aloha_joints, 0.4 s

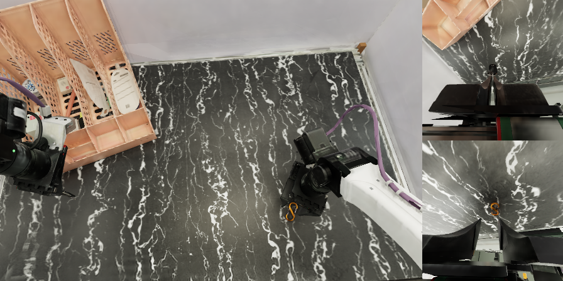R joints 14 97 60 -51 -2 44, 252 -215 48, 3 3 -100, -50 -86 -4, 42. L joints 3 100 92 -74 3 19, 316 326 168, 14 -4 -99, -26 -97 1, 1. Camera 156 4 750, 38 -3 -92, -8 -100 0
[0.060, 1.751, 1.602, -1.296, 0.051, 0.324, 0.01, 0.240, 1.693, 1.050, -0.897, -0.033, 0.763, 0.46]

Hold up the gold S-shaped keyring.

[0.062, 1.754, 1.601, -1.315, 0.038, 0.293, 0.00, 0.251, 1.699, 1.015, -0.906, -0.010, 0.768, 0.46]
